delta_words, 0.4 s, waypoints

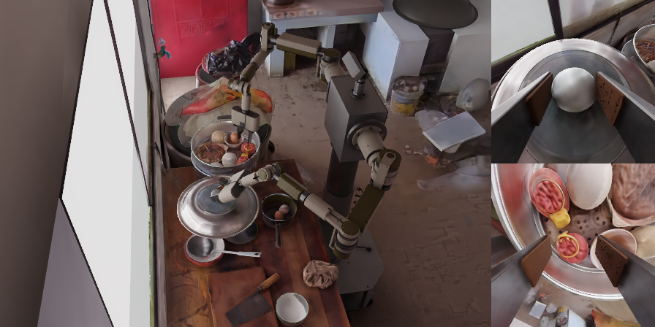R -6 1602 1818, -4 100 -7, -84 0 55, 56. L -119 1484 1339, -63 71 31, 45 0 90, 50. Camera 1932, 0 70 72, 100 0 0

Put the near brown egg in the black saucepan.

R left 47 down 3 away 88 tipaway 4 cw 8 tipright 2 L right 0 close 42
